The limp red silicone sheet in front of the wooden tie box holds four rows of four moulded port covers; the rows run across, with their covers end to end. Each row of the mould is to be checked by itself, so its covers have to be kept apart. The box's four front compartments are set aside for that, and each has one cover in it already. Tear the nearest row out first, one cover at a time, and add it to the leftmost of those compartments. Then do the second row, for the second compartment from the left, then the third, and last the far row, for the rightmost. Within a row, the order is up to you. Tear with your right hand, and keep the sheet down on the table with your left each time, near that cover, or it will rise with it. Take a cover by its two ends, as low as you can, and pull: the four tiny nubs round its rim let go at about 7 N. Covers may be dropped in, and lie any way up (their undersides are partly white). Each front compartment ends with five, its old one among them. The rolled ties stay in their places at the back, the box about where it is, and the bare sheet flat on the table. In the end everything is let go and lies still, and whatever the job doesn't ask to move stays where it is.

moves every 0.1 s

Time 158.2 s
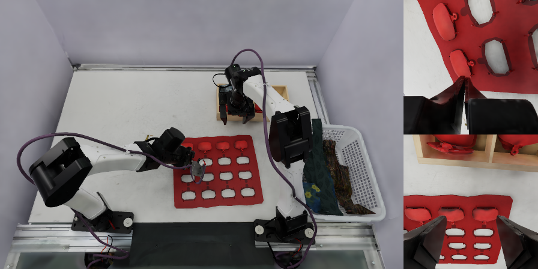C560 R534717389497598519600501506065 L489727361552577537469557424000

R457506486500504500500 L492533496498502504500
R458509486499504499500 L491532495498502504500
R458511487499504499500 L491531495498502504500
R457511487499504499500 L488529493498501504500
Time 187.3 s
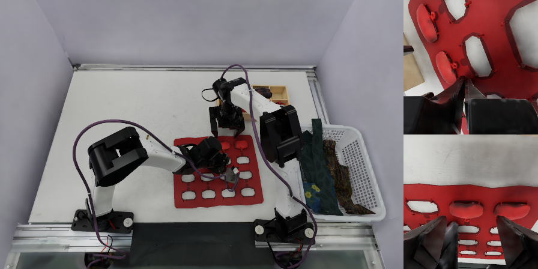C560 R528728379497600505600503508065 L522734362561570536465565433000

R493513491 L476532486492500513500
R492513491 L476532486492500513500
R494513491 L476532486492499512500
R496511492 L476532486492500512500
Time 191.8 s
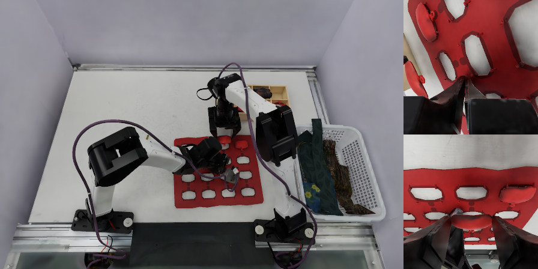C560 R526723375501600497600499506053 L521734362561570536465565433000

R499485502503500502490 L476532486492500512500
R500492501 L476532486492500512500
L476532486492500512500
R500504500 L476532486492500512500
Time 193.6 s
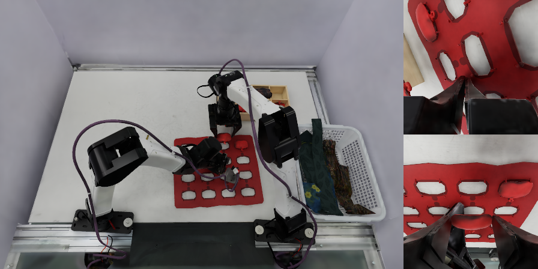C560 R526720376500600499600500506053 L521734362561570536465565433000

L476532486492500512500
L476532486492500512500
R505499503 L476532486492500512500
R510498505501500500490 L476532486492500512500
R519496510503500500490 L480527488492500512500
R527493514505500500490 L484522490492500512500
R535491518507500500490 L490513495492500512500
R539487520509500500490 L497503499493500512500
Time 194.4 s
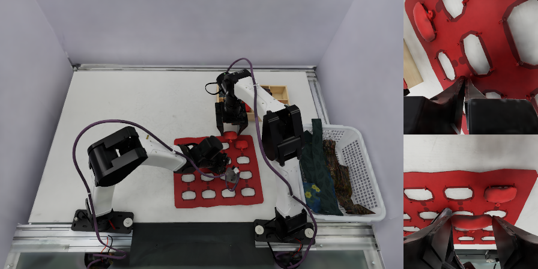C560 R533721379500600499600500503053 L521734361558574535462562431000

R541482522512499500490 L498492499494500510500
R541478524514499500490 L500481500495500507500
R541479525514498500490 L502475501498500503500
R541481525513498499490 L505470503
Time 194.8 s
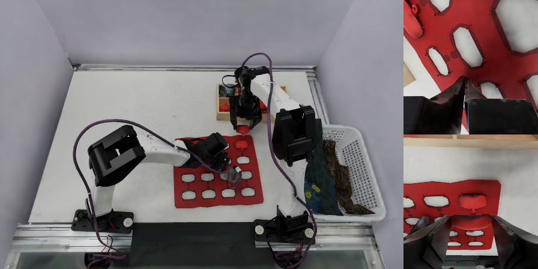C560 R546718385499600507600501500053 L518734360549582530455553428000

R541484525512498499490 L508471505501500496500
R542486524512498498490 L511472506502500494500
R542486525513498499490 L513475507503500493500
R542485525513498499490 L513477508503500493500
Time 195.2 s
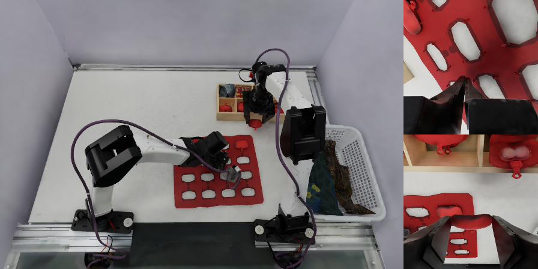C560 R558718391499599513600501499053 L517732359547583529454551427000

R540486527514498499490 L514477508503500493500
R538486529514498499490 L515477509503500493500
R535487533514498499490 L514478508503500493500
R533487536514498499490 L510484506503500495500
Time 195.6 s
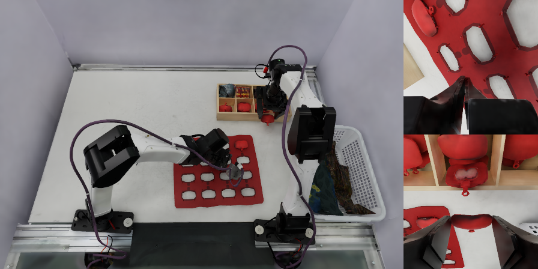C560 R571717397500598521600500497053 L520728361551581530457554428000

R532488541513498499490 L507493503502500497500
R531492545512498499490 L507499502
R529498543509497500490 L516502504
R527499540507497500490 L525503506501501499500
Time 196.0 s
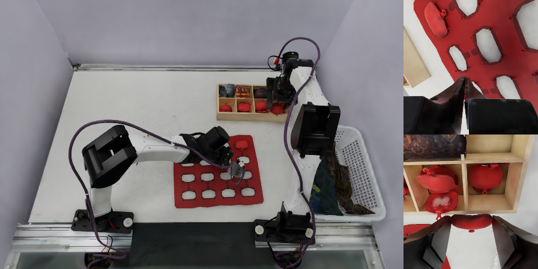C560 R580716407501596528600500496053 L521725361552579531458556428000

R522497535507497500490 L535508507500502501500
R517495528505498500490 L538518504499503504500
R510495517504497500490 L535525501498503506500
R506495511503497500490 L530527499498503506500
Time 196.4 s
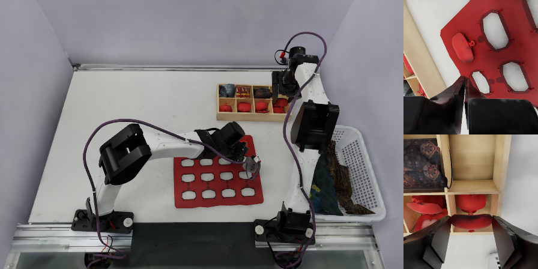C560 R587717416501594533600500496053 L537723365557576531459559431000

R503495505502498500514 L518531498498502506500
R502494505502498500513 L510533497498501506500
R502494505502499500512 L502536496498500506500
R502494505 L499536496499500506500
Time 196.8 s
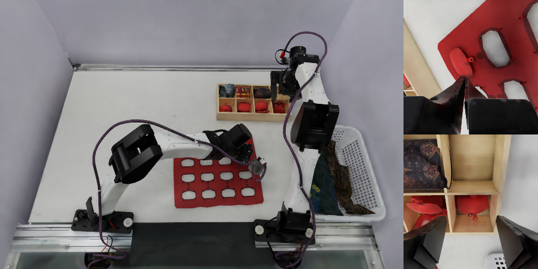C560 R587717416501594533600500497065 L541727365556578530457557431000

R502495504 L499532497499500504500
R502495504 L499529498500500503500
R498492498 L499529498
R494489492 L497531498500500503500
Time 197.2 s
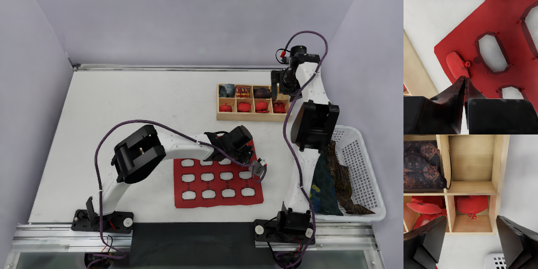C560 R587717417500594533600500497065 L542729365556577530457558431000

R486487480500499499500 L492535495499500504500
R479484470499499499500 L487537492499500505500
R474479466500499499500 L484538490499500505500
R469477469502498499500 L483535490499500505500
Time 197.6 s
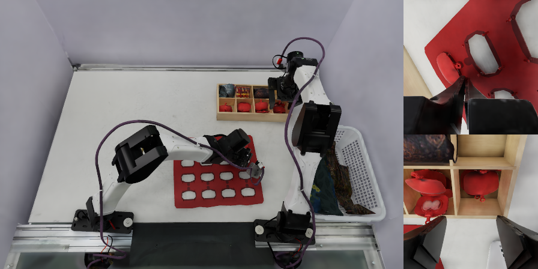C560 R582717407499596526600501500065 L540734364556578529456557431000

R467484470502499499500 L485530491500500504500
R468493470501500499500 L484528490500500504500
R468500472498501499500 L480531488499500505500
R467503474497501499500 L478533487498500507500
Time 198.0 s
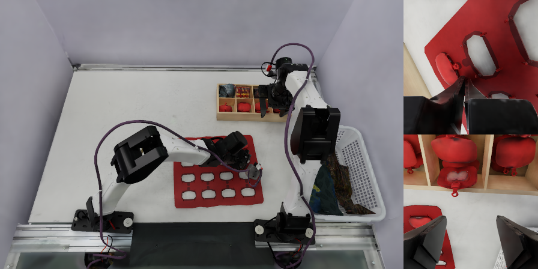C560 R572717397498598522600502503065 L540734364559574531459561432000

R466505477496501498500 L476535486497500508500
R466507474495501498500 L474537484496500510500
R466508474494501498500 L474537485496500511500
R467509473493501498500 L474537485496500512500
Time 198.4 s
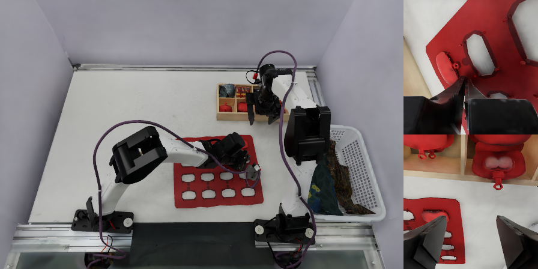C560 R561721391497599515600502506065 L540734364561572532461563433000

R468511473492501498500 L475537485495500512500
R470514472491501498500 L475537485495500512500
R479513476492502498500 L475537485495500512500
R483516477493503498500 L475537485495500513500
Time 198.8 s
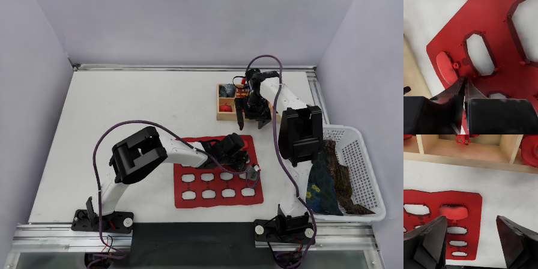C560 R552723386497599510600503508065 L540734364562571533462564433000

R486518478494503498500 L476536486495500513500
R486519479494503498500 L476535486495500513500
R485517483496502498500 L476535487494500512500
R487514488498502498500 L477535487494500512500
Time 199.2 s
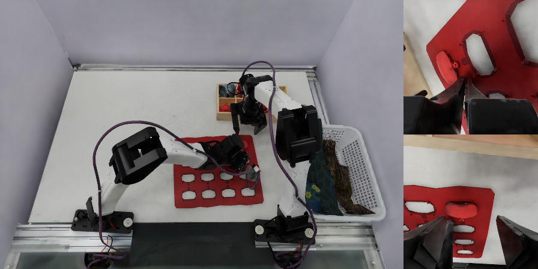C560 R548726382497600506600502508065 L540734364562571534462565434000

R491513490498502498500 L477535487494500512500
R494513491498502498500 L477535487494501513500
R494512491498502498500 L477535487494501513500
R495512491 L477535487493501513500
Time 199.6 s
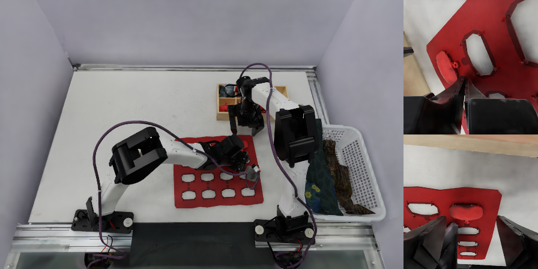C560 R546728381497600505600502507065 L540734364562571534462565434000

R493513490 L477535487493500513500
R493513489 L477535487493501513500
R495512490 L477535487493501513500
R496510491 L477534487493501513500
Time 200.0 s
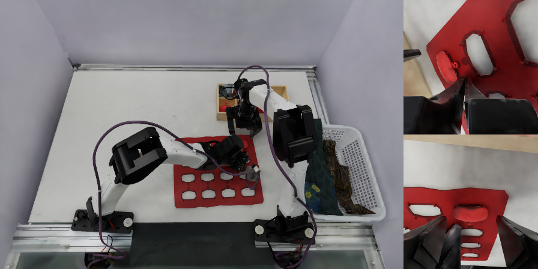C560 R544729380497600505600502507065 L540734364562571534462565434000

R498508494 L477535487493500513500
R499508493 L477535487493501513500
R499508493 L477534487493501513500
R499507492 L477535487493501513500
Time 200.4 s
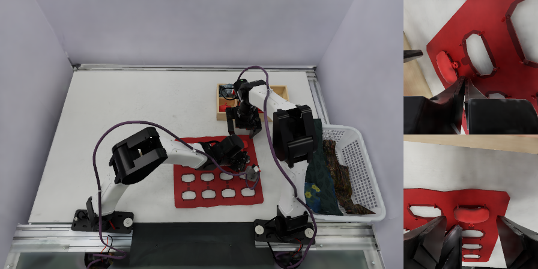C560 R544730380497600504600502507065 L540734364562571534462565434000

R500506494 L477535487493501513500
R500503497 L477535487493501513500
L477535487493500513500
L477535487493501513500
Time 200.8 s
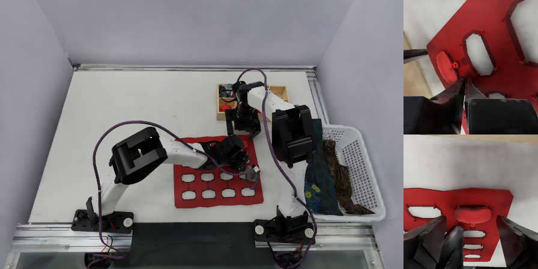C560 R544731378499600504600501506065 L540734364562571534462565434000

L477535487493500513500
L477534487493501513500
L477535487493501513500
R501506496498500500500 L477535487493500513500
R502512493497500500500 L477535487493501513500
R502517491495500499500 L477535487493501513500
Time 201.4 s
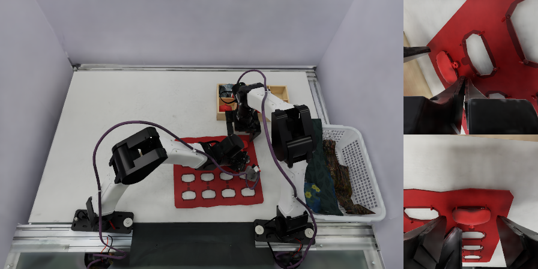C560 R544733377500600502600500506065 L540734364562571534462565434000

R502520491494500499500 L477535487493501513500
R501521493493500499500 L477535487493500513500
R502523492493500498500 L477535487493501513500
R502522493493500498494 L477534487493501513500
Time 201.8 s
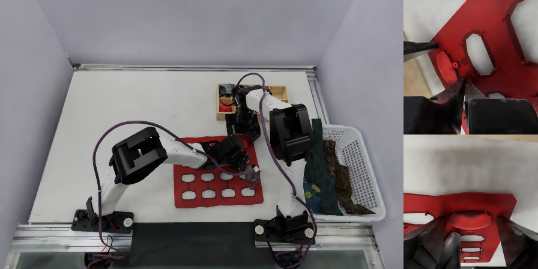C560 R545736376501600499600499506065 L540734364562571534462565434000

R502522493493500498494 L477534487493501512500
R502521493494500499487 L477534487493500512500
R502521493494500499491 L477534487493501513500
R502519494496500499483 L477535487493501513500
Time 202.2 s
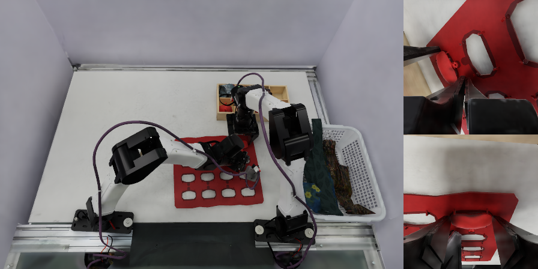C560 R544736376501600498600499505054 L540734364562571534462565434000

R502515495496499499488 L477534487493501512500
R502509497498499500488 L477535487493501513500
R501504499499499500488 L477535487493500513500
R501500500500499500488 L477534487493500513500
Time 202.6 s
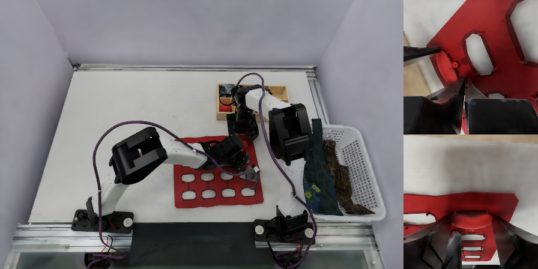C560 R544736376501600498600499505053 L540734364562571534462565434000

R500496501501499501490 L477534487493501513500
R500488501 L477534487493501512500
R500480501 L477535487493501513500
R500467501 L477534487493501513500
R500455502 L477535487493501513500
R500447502 L477535487493501513500
R499443502 L477535487493500512500
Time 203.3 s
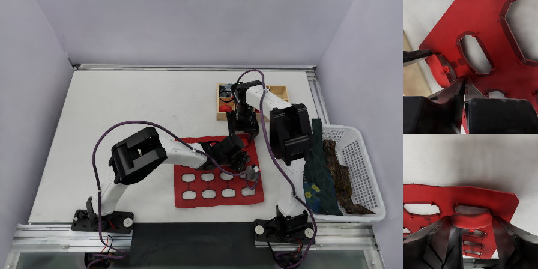C560 R544730376501600496600499505053 L539734363562571534462565434000

R501453501503500501490 L477536487493500512500
R502465498 L479534488494500512500
R502476497 L479534488494500512500
R502480499 L479534488494500512500
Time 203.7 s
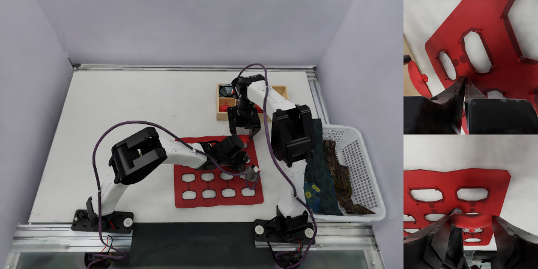C560 R544725376501600496600499505053 L539734363561571534461565434000

R501481501503499501490 L479534488494500512500
R500482503504499501490 L479534488494500512500
R500486503503499501490 L479534488494500512500
R500492503 L479534488494500512500
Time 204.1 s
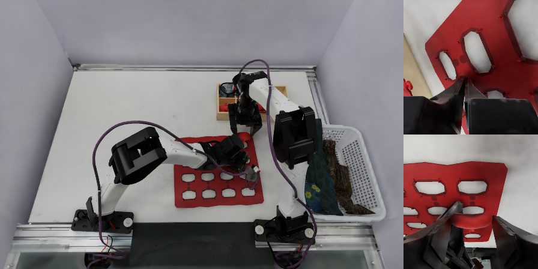C560 R544720376500600499600500505053 L539734363561571534461565434000

L479534488494500512500
R501504499 L479534488494500512500
R501504499 L479534488494500512500
R501504500 L479535488494500512500
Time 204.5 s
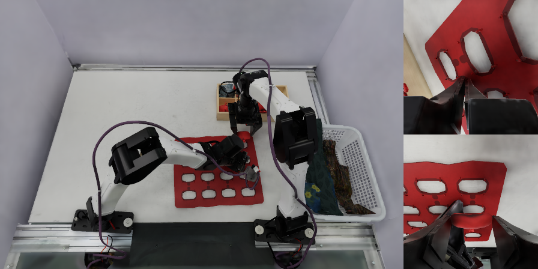C560 R544719377500600500600500505053 L539734363561571534461565434000

R501504499 L479534488494500512500
R501504500 L479534488494500512500
R501504499 L479535488494500512500
R500504499 L479534488494500512500
R500504499 L479534488494500512500
R500504499 L479535488493500512500
R500504499 L479535488493500512500
R500504499 L479534488494500512500
R500504499 L479534488494500512500
R501503498 L479534488494500512500
R501503498 L479534488494500512500
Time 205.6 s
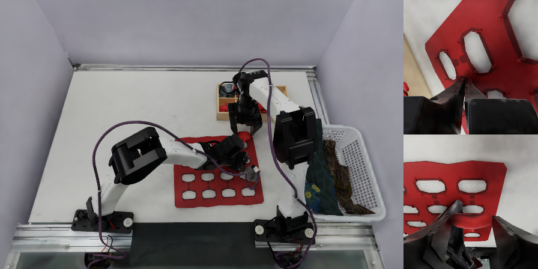C560 R544719376500600499600500506053 L539734363561571534462565434000

R501503499 L479534488494500512500
L479534488493500512500
L479534488494500512500
L479534488494500512500
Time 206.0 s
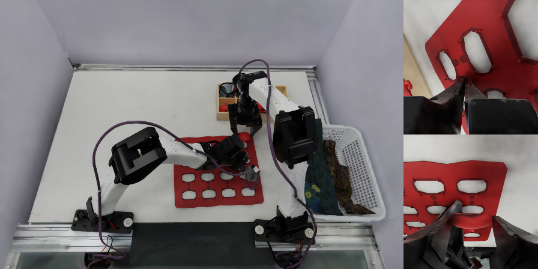C560 R544720376501600498600500506053 L539734363561571534462565434000

L479534488494500512500
L479534488494500512500
R504497504502501501490 L482529490494500512500
R508495507503501501490 L485524492493500512500
R519491515506501501490 L491511495493500512500
R529487523509502501490 L496498498494500511500
R530485525511502501490 L500492500495501509500
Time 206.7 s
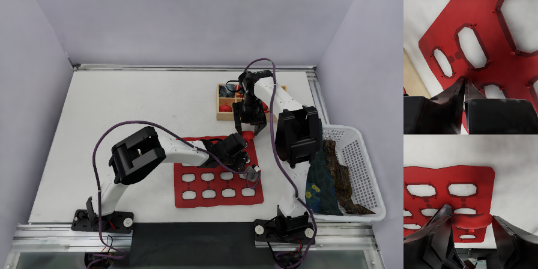C560 R550720379500600500600500504053 L537734362555578531456558431000

R531482529513501501490 L503483502497501505500
R530479532514500501490 L506475503
R532477535515500501490 L506476504
R534475539517500501490 L508477505
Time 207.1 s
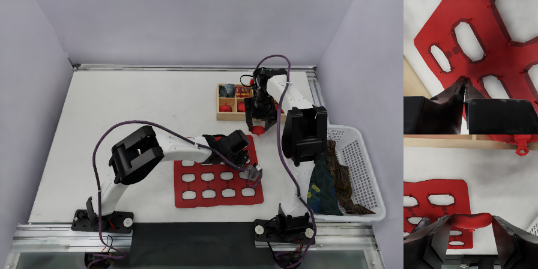C560 R560719384500600505600500501053 L536732361549583528452552429000

R535477542517500501490 L509476505502500496500
R535480543517500500490 L510473506503500494500
R532484545516500500490 L508465504503500493500
R530489546515500500490 L505457503504500492500
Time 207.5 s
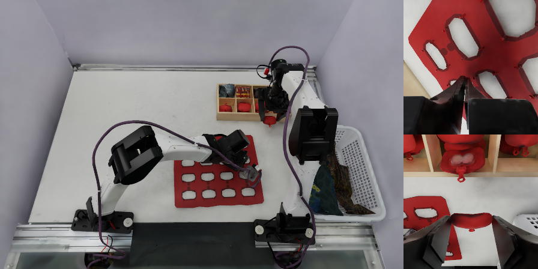C560 R572716394501599517600500498053 L534731361547584527451550429000

R529494547512499500490 L497449498504500492500
R528496548510499501490 L490446494503500492500
R525495548510499501490 L479453489503500494500
R523494545509499501490 L474461485502500496500
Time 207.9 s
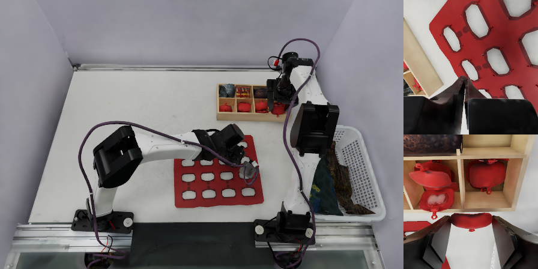C560 R582717407502597524600498497053 L529718358551581528453554430000

R518493535506498501490 L470470483502500497500
R514493529505498502490 L470474482
R508493519503498502514 L469476482502500497500
R504492511502498502513 L468476483502500497500
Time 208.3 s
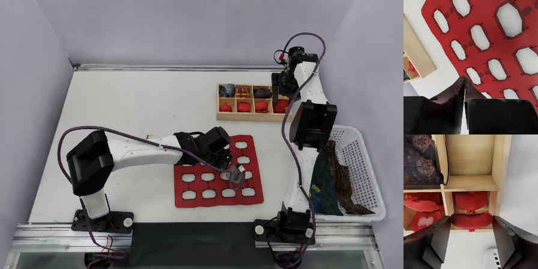C560 R587718415502596527600498497059 L518712352551582528453553430000

R500491506502499502512 L468476483502500497500
R499491504503499502500 L468477483502499497500
R498491504503499502500 L471480484502499497500
R498491505503499502500 L473483486502499497500
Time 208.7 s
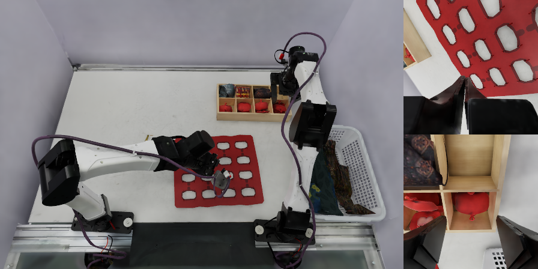C560 R587718415502596527600499498065 L507707345552581527453554430000

R499489504503499502500 L479487491502499498500
R499486503503499501500 L485489495503499498500
R499476499503500501500 L494492499503499499500
R500468495503500501500 L499495501503499499500
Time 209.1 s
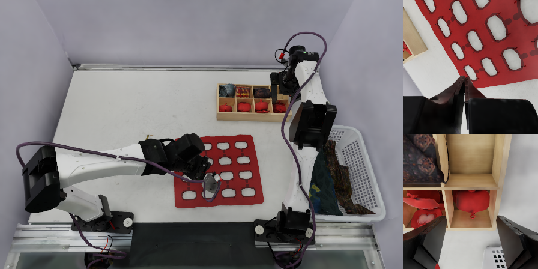C560 R587717414501597526600499498065 L501704342552581527453554430000

R500457487504500501500 L502495504502499498500
R500449480504500501500 L503495505503499498500
R500448480505500501500 L503495505503498498500
R499447477505500501500 L503495506503498498500
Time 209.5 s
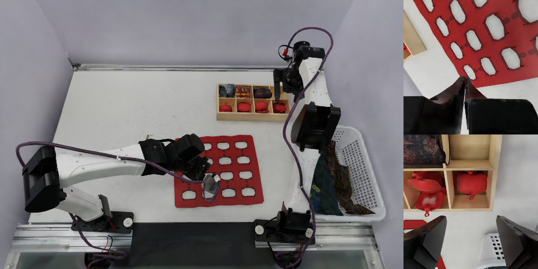C560 R588707410501596527600499498065 L501704342552581527453553430000

R498456477504500501500 L503495505503499498500
R498465476 L504495504502499497500
R498470479 L504495503502500497500
R499475486 L504496503
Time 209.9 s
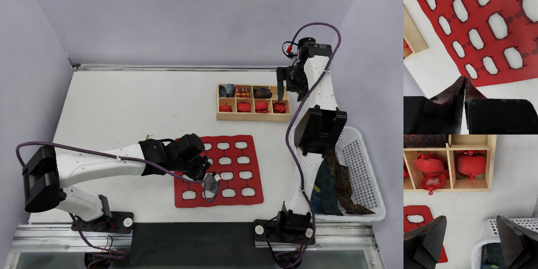C560 R587700405501596527600499498065 L501704343552581528454555430000

R499476488 L503497502
R499477489 L502498501
R499477489503499501500
R499475490503499500500
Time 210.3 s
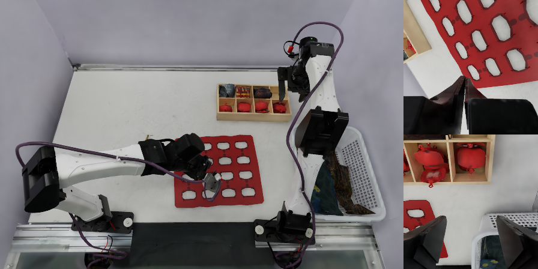C560 R587698402501596526600500498065 L502703343554579529455556431000

R499475490504499500500
R499476490504500500500
R499474491505500500500
R499477492504500500500
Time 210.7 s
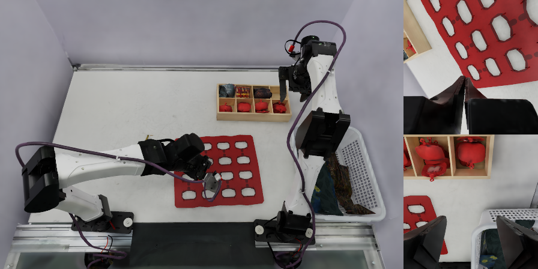C560 R587695400501596527600499498065 L502703343554579529455556431000

R499481494504500501500
R499485496503500501500
R499486497504500501500
R499486498504500500500
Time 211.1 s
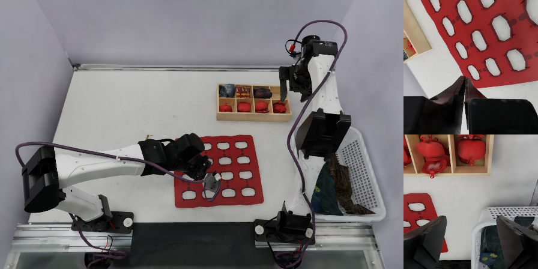C560 R587694399501597526600500498065 L502703343554579529455556431000

R499485498504500500500
R499486499504500500500
R499490499
R500495500
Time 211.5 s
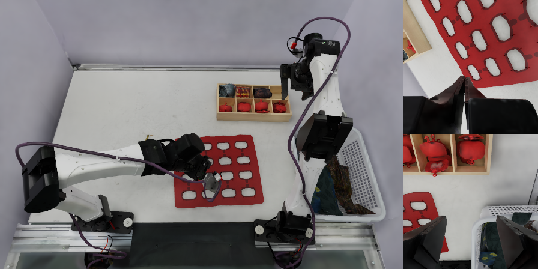C560 R587690399501596530600499498065 L502703343554579529455556431000

hold
R500503501
R500503501
R500503501
R500503501
R500503501
R500503501
R500503501
R500503501
R500503501
R500503501
R500503501
R500503501
R500503501
R500502501
R500502501
R500502501
R500502501
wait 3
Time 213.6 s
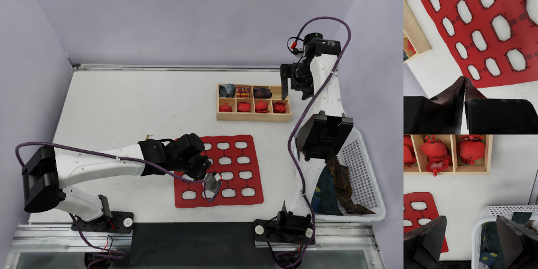C560 R587690399501596530600500498065 L502703343554579529455556431000

hold
hold
hold
hold
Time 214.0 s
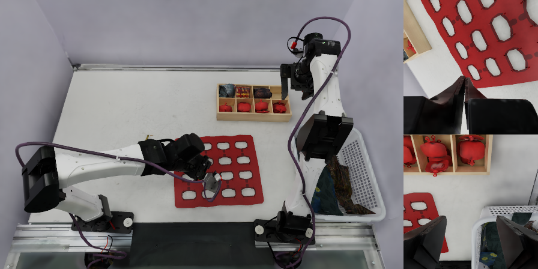C560 R587690399501595530600500498065 L502703343554579529455556431000

hold
hold
hold
hold
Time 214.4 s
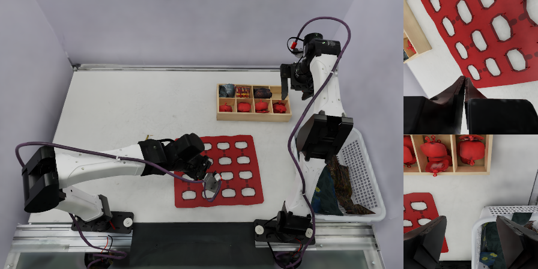C560 R587690399501595530600500498065 L502703343554579529455556431000

done
